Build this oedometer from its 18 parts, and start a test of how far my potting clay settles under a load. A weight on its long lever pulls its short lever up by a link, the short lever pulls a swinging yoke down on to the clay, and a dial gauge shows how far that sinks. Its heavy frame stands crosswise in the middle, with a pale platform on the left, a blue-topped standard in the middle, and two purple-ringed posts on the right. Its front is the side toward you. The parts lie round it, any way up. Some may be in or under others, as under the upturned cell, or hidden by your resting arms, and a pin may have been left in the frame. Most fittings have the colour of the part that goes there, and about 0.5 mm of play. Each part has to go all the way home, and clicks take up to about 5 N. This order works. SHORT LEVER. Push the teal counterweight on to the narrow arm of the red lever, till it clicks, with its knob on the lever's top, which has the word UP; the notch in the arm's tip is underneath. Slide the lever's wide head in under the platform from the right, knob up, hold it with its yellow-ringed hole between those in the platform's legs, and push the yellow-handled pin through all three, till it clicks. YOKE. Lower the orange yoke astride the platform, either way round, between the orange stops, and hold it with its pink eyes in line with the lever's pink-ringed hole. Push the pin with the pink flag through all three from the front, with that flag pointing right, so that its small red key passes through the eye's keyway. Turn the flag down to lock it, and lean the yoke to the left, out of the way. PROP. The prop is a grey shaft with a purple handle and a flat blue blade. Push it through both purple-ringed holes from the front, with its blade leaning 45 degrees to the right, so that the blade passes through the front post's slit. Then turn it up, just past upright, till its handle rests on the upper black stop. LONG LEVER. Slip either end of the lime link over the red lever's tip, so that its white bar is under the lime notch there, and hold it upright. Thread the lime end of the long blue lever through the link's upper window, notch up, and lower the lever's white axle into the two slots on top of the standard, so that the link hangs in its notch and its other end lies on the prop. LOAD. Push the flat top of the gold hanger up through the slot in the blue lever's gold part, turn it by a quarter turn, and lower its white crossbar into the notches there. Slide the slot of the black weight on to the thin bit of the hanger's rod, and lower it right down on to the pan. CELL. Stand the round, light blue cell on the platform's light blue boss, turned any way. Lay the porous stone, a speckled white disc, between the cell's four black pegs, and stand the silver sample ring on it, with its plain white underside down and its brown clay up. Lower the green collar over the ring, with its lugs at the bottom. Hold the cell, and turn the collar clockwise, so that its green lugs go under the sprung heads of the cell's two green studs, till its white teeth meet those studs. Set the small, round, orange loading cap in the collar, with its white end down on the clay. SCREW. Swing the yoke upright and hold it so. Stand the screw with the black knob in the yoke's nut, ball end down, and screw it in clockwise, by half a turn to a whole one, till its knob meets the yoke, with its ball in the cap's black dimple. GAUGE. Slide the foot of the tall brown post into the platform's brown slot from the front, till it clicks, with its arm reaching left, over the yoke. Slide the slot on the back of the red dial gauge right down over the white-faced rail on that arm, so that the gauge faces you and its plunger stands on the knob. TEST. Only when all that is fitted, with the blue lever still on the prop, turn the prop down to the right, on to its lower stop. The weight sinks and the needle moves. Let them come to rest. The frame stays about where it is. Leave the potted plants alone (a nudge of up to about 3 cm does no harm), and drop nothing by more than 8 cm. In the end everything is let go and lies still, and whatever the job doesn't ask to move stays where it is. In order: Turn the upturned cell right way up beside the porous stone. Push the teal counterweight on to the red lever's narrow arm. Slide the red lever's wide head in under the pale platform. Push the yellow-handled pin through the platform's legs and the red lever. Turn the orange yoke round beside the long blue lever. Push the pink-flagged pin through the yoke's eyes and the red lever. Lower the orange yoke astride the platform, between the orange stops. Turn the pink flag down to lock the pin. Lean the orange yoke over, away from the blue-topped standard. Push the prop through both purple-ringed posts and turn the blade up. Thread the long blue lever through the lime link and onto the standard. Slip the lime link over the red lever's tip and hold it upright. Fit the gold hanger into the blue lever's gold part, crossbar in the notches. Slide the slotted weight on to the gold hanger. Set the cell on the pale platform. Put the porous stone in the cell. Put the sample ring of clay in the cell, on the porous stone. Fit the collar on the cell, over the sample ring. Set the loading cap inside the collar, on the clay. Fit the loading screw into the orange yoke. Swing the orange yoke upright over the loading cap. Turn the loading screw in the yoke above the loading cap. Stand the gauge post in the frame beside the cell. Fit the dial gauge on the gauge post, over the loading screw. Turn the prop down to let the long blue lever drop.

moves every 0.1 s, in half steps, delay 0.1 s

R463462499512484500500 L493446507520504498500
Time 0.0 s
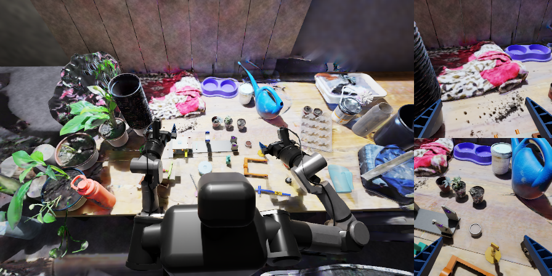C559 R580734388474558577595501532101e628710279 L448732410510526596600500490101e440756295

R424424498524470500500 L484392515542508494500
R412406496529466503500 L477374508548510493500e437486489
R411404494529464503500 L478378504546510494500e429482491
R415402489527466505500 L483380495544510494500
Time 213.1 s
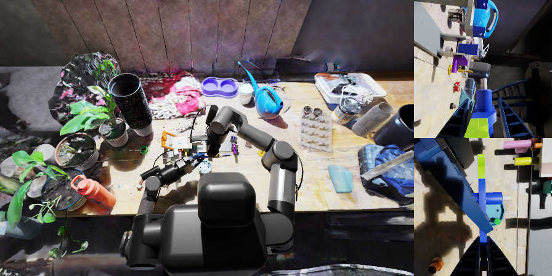C559 R505751373478597486494513599008e571690344 L500751373583503556495401513035e428756272

L503498504500500500465
L502498502502500500465
L502498500502500500480
L500498500500500500481
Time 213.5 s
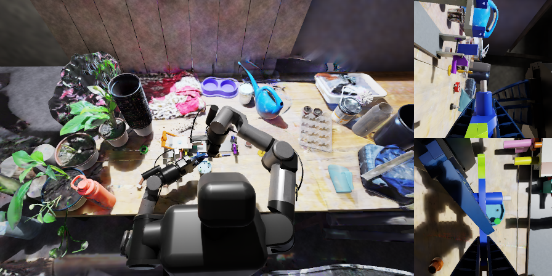C559 R505751373478597486494513599008e571690344 L501751374583503556495401512020e429756272

L500498500500500500481
L500498500500500500481
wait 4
R500500500500500500514
R500500500500500500513
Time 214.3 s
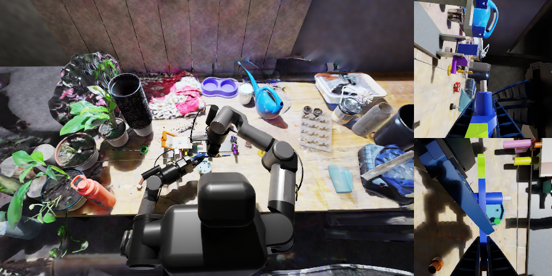C559 R505751373478597486494513599009e571690344 L501751374583503556495401513020e429756272

R500500500500500500510
hold
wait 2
R502490502
R505482503
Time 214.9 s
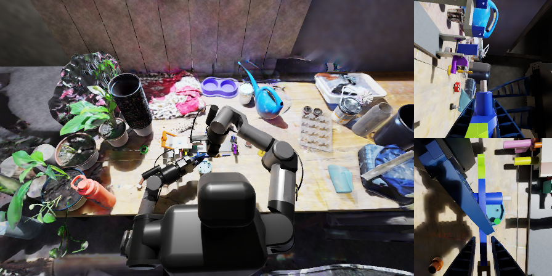C559 R505751373478597486494513599020e571690344 L501750374583503556495401513020e429756272

R509466506
R512456508
R507470507
R503490504
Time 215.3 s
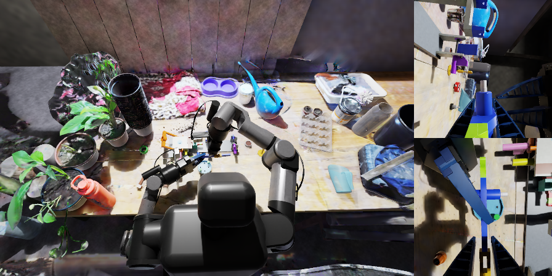C559 R506745373478597486494513599020e571687344 L501750374583503556495401513020e429756272

hold
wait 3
R506494497494520509500 L502500500493486495490
R507488493486542521500 L502500498488470490490
R511490494482548526500 L504500491489466484490
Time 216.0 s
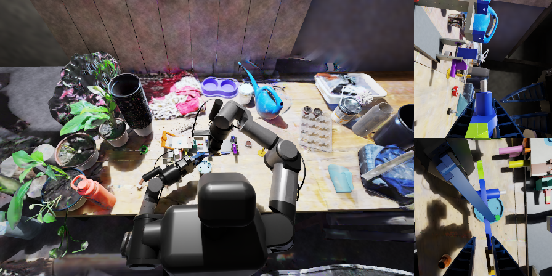C559 R506743373472595486504516599020e575687344 L501750375578503562492401515020e430757269

R509492492482546526500 L502500491492466481490e535502435
R508494490483546528500 L503502493496482489490e502496467
R510496490481546528500 L505504493
R512502490478546526516
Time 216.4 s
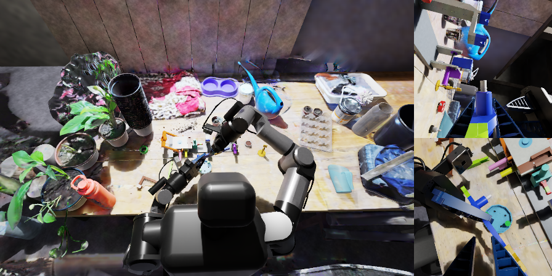C559 R507740372448585488533533589020e590692339 L501750373566500575480403517020e435757259

R510504490480546526516
R511510492480544526508 Le477494506
R511514492479544528500 Le473492507
R509516492479546528500e558542440
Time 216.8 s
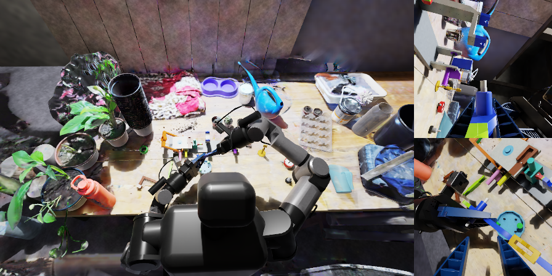C559 R508740371429571498551553568035e605698329 L501750374566500575480404517020e432756260

R508518490478546526500e554538439
R506516491478544526500
R509518492478544526500
R509518492479544528500 Le481494506
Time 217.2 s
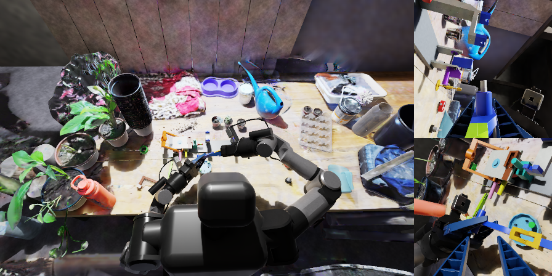C559 R509741370418555515556573539035e615704318 L501750374566500575480403517020e431756260

R508520490479544528500 Le481494506
R508520490481544528500
R506520489481542528500
R506520487483542528500
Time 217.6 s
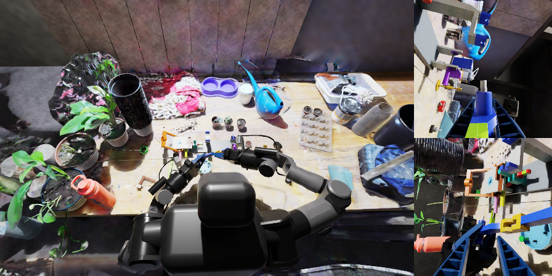C559 R510743371416540537547588510035e621706306 L501750373566500575480403517020e429756261

R504516487483546532500e486648401
R504512491481556540500e453696366
R514512499479564542500e420696342
R516508501487542527500e440614393
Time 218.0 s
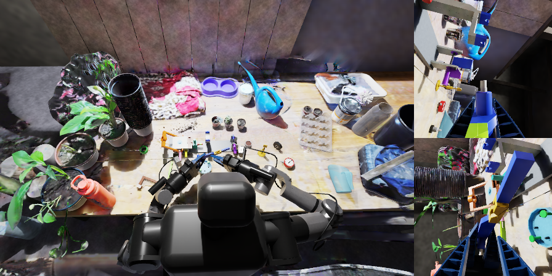C559 R510746369423530557529595490035e619725293 L501750374566500575480403517020e429756261

R507502495494512511500
hold
hold
hold
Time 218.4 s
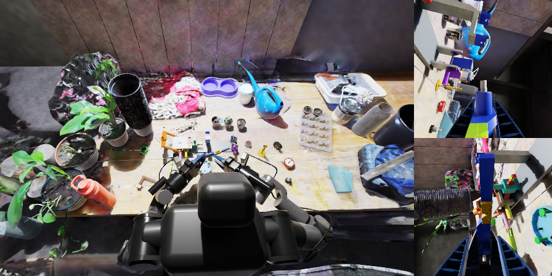C559 R512747369428526565519597483035e612738282 L501750374566500575480403517020e429755261

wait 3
R488506510
R479508520
R476506523
R484502515
R488502510
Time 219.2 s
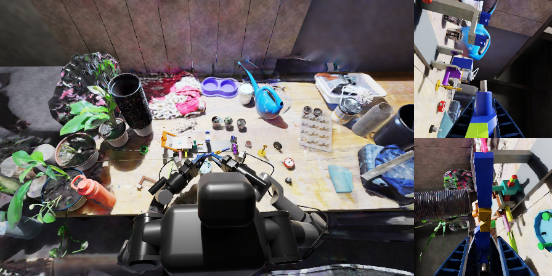C559 R509748372428526565519597482035e609740285 L501750374566500575480403517020e429755261

R488504510
R486504511
R488502510
R491500508
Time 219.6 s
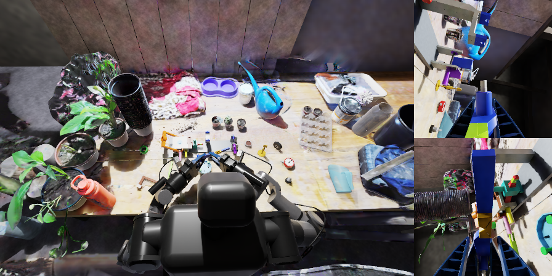C559 R506749374428526565519597482035e607742287 L501750374566500575480403517020e429755261

R491502508
R489502508
R489502506
R492500503502500498464
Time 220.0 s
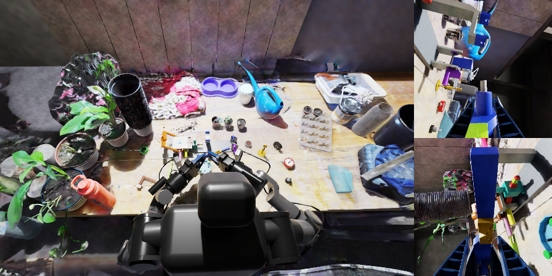C559 R505750376428526565519597483035e606743288 L501750374566500575480403517020e429755261

R496500503502500498464
R498498500502500500479
R498498500500500500481
R498500500500500500481
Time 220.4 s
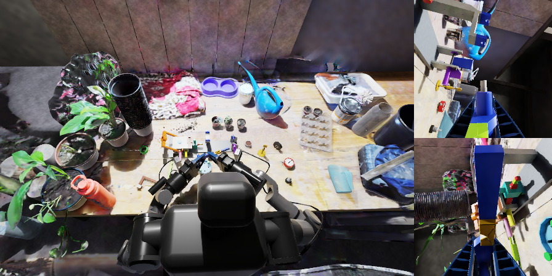C559 R505750376429526565520596483020e605743289 L501750374566500575480404517020e429755261

R498500500500500500481
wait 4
L500500500500500500514
L500500500500500500513
L500500500500500500510
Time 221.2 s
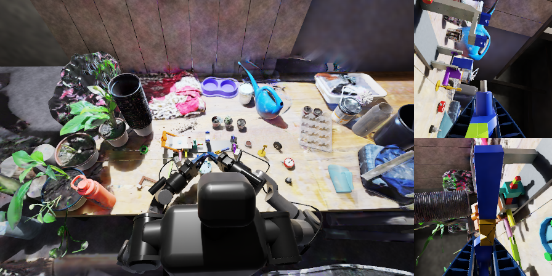C559 R504750376429526565520596483020e605743289 L501750374566500575480404517026e429755261

hold
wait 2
L494500491
L487500484
L475504474
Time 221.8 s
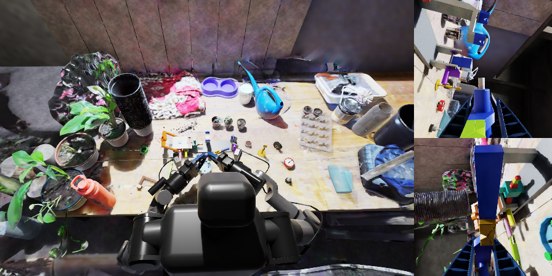C559 R504750376428526565520596483020e605743289 L501750372567499575480403517031e428755260

L468504469
L473504473
L478504478
L480504481
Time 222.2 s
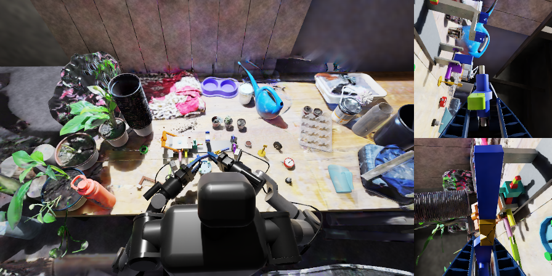C559 R504750376429526565520596483020e605743289 L496750367567499575480403517031e426752253

L481504485
L485502486
L488502488
L488504490
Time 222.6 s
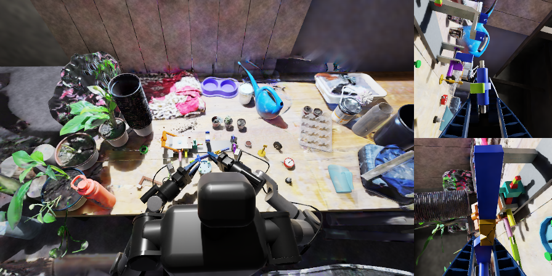C559 R504750376429526565520596483020e605743289 L493750364567499575480404517031e426751249

L486504490
L488502488
L491502494
L496502499
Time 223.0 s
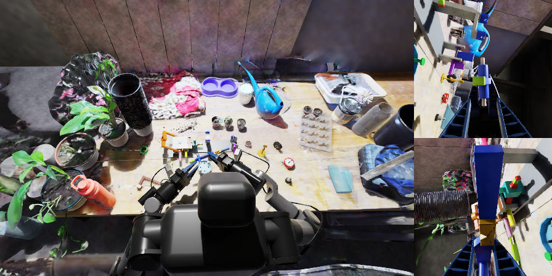C559 R504750376429526565520596483020e605743289 L491750362567499575480403517031e425750247

hold
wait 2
L497474505485504486500
L495446507473508473500
L513432524470514469500
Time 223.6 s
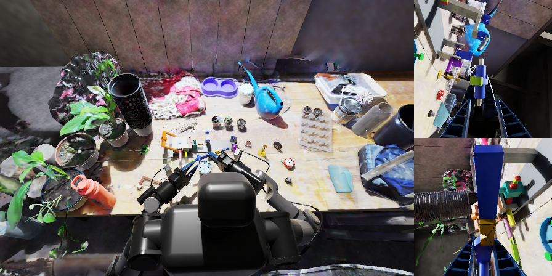C559 R504750376429526565520596483020e605743289 L491747362568500574472408526031e421748250

L524436540463516466500
L531432547458518471500
L534428551453520476500
L523434557445514488500e474478637
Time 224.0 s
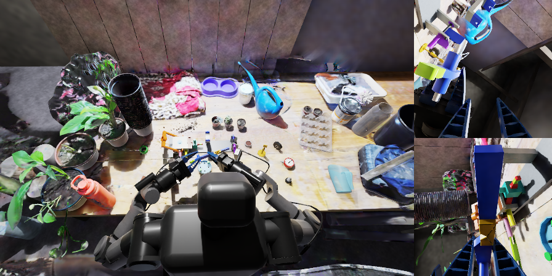C559 R504750376429526565520596483020e605743289 L495735369576504565457427554031e409744267

L508442566438506497500e480464646
L484466568436492506500e480452634
L466482569437480512500e484442621
L452502558444470514500e488446592
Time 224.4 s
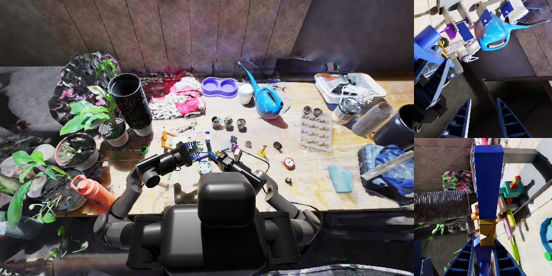C559 R504750376429526565520596483020e605743289 L495730379577528558456457579031e406739288

L447514544454466515500
L446532528457464510500
L445542520459462510500
L442556507459462510500
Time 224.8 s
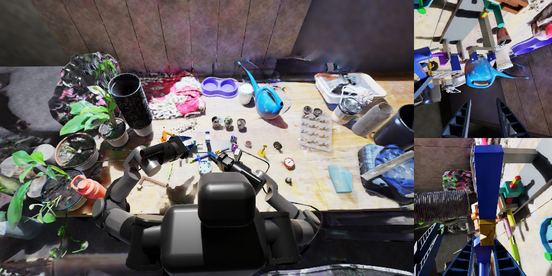C559 R504750376429526565520596483020e605743289 L484735386558556559438483576031e404730302

L443562498459460510500
L441570489459460510500
L441572480461460509500
L437580469459458512500
